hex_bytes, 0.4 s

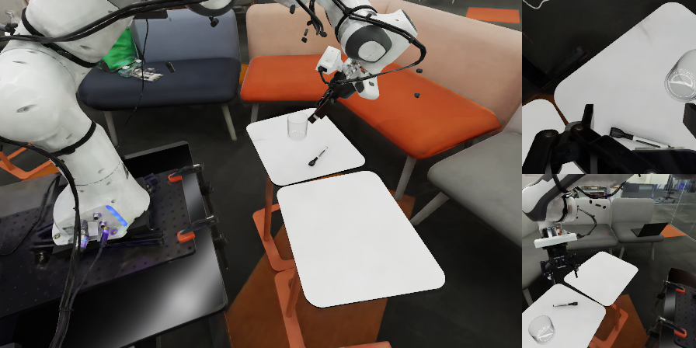R 134 497 761, -57 80 18, 37 5 93, 88. Camera 695, -5 70 71, 100 7 0

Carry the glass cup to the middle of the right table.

79A9AC96667C931967000
